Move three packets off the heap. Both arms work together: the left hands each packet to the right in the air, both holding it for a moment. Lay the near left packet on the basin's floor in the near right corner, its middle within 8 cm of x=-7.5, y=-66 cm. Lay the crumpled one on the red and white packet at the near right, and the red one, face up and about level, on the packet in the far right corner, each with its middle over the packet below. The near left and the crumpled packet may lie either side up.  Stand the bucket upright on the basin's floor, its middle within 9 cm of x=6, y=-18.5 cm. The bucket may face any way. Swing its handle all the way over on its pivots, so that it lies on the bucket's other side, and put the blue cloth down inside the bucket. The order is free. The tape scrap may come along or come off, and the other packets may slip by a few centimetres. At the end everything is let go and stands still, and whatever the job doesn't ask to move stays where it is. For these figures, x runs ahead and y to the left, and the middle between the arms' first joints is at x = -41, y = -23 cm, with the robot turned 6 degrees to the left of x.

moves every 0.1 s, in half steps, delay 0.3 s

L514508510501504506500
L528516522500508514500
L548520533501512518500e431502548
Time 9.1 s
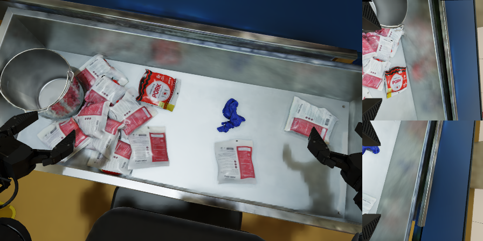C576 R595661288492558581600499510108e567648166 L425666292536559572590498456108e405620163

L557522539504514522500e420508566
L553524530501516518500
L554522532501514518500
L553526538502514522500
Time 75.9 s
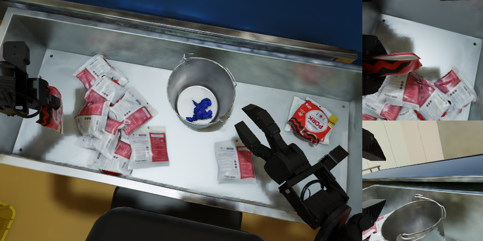C576 R538656293448525582494594467068e627591193 L405687307486599507599513511021e365587242

L549470512505494479490
L563468512504492473490
L553470512502494477490
L553470512504494477490
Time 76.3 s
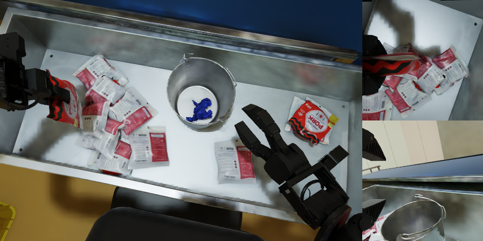C576 R538656293448525582494594467068e627591193 L417681310506599509598493516021e364585240

L561468512504492473490
L554472507502494477490
L552472510502494477490
L562468510503492471490
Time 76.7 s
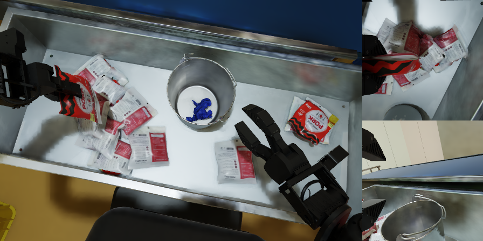C576 R538656293448525582494594467068e627591193 L429676311523597511594475521021e364585240

L554472509504494477490
L554474507502494477490
L564470510503494471490
L556474507502496477490
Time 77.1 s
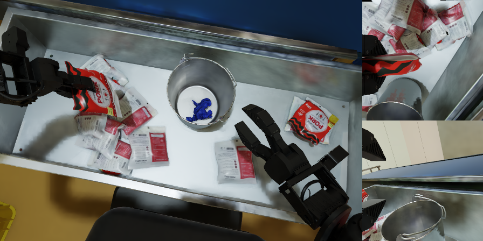C576 R538656293448525582494594467068e627591193 L441670313540591514587458526021e364584239

L558478505502494477490
L570474507503492471490
L559482501502496475490
L557486499500496478490
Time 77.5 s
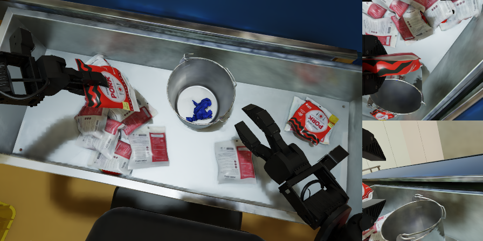C576 R538656293448525582494594467068e627591193 L452666315554582518577443529021e364585240

L567486503502494475490
L569486499502496475490
L568492497500496478490
L573494500502494477490
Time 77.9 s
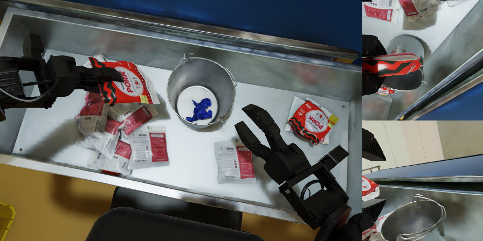C576 R538656293448525582494594467068e627591193 L466662316568569523562428532021e365588242

L581494497502494475490
L552496494500498486490
L550498494500498486490
L565498502503496479490
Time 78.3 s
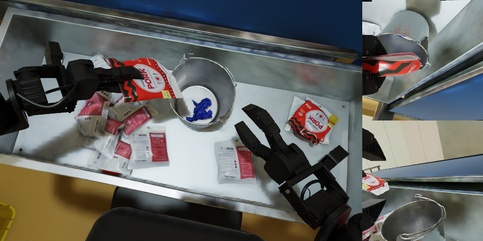C576 R538656293448525582494594467068e627591193 L478661317577558527550420533021e366592246

L582502493502496475490
L552502494502498486490e516546512
L550502496502498486490e519552507
L563498502503494479490
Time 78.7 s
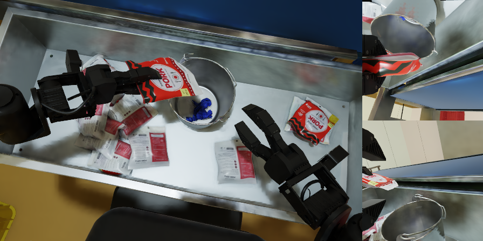C576 R538656293448525582494594467068e627591193 L490661317583548530538414534021e369599251

L574500496500494476490
L552500498499496484490
L542500499502498488490
L541496501504498487490
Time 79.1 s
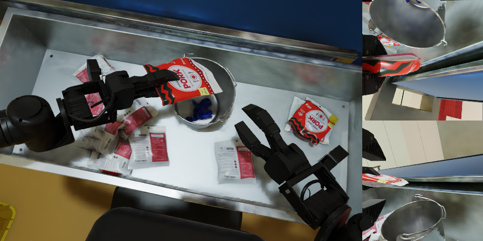C576 R538656293448525582494594467068e627591193 L503662316588535533523409534021e375611255

L538498498502498488490
L530498499500498490490
L526496500501498492490
L522494500501498494490
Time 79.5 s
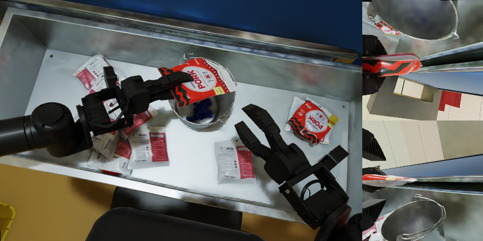C576 R538656293448525582494594467068e627591193 L510663316589528535516407534021e379618257

L518494501
L514494500503500495490
L514494500503500493490
L514494500
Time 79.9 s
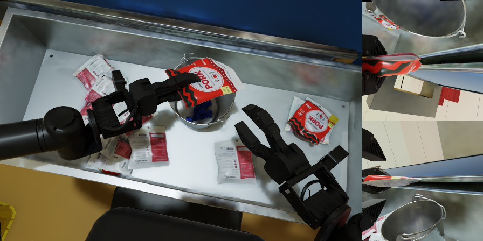C576 R538656293448525582494594467068e627591193 L515664316590524537511407535021e383622258

L516492499501500496490
L512492500e507514495
L506494499e503510493
L502492502
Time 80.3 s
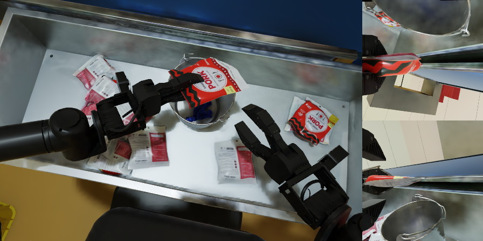C576 R538656293448525582494594467068e627591193 L517664316590522537508406534021e384624258

L504490501
L504490501
L504490501
L502492502
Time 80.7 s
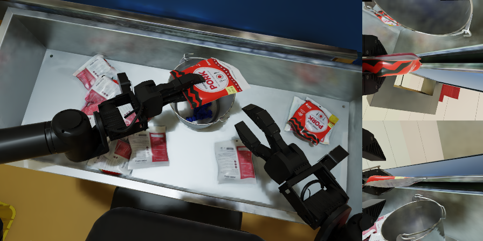C576 R538656293448525582494594467068e627591193 L517664316590521537508406534021e385626257

L502494500
L502496500
hold
hold
hold
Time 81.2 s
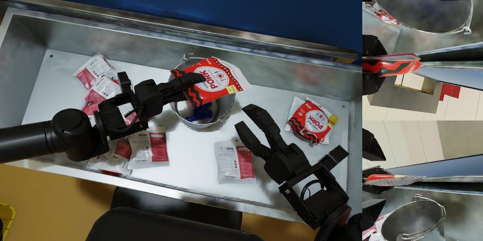C576 R538656293448525582494594467068e627591193 L518663316590521537507406534021e385626257

hold
R483508523
R469516548
R475508543
R478506542500500500495
R477512544500500500495
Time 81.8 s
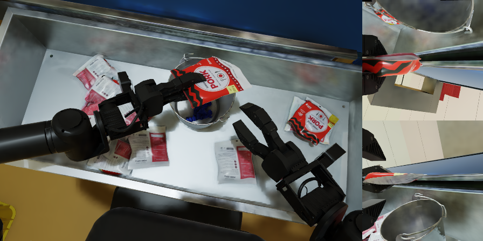C576 R536658295448526581494594466068e626594195 L518663316591520537507406534021e385626257

R481506535
R484506529502500500493
R484508529500500498494
R484506529500500500495
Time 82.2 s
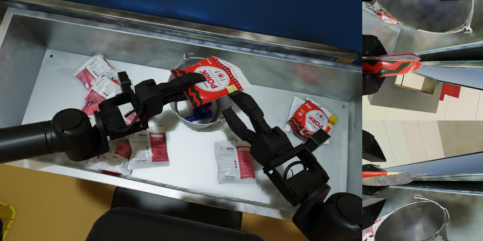C576 R530660304447525581493594466064e624604202 L518663316591520537507406534021e385626257

R490504524
R493504519500502500485
R492504515500502500485
R492502515502500500488
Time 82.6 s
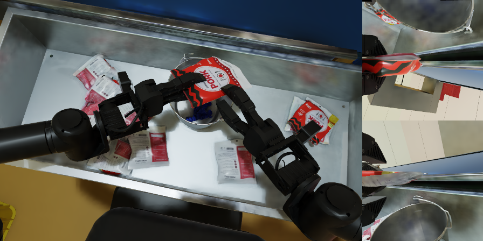C576 R527661309447525581493594466058e622609206 L518663316591520537507406534021e385626257

R494502513500500498495
R496504513
R494502513
R498502511
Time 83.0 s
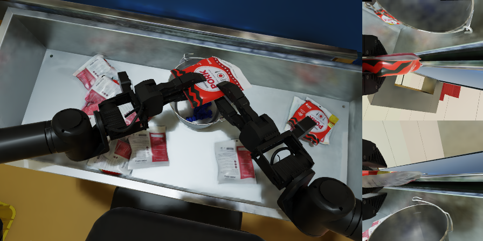C576 R526662311447525581493594466044e620612208 L518663316591520537507406534021e385626257

R499500506502500500460
R503500504502500500460e497506494
R502500502500500500467
R502502500498500500481
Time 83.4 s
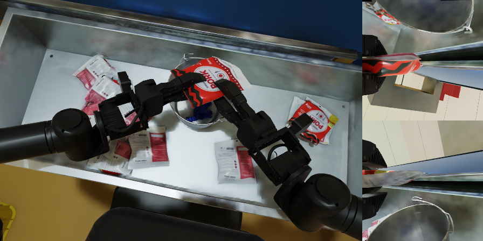C576 R525663313448526581494594466039e620613209 L518663316591520537507406534021e385626257

R500502500500500500482
R500502500500500500482
R502502500500500500482
hold
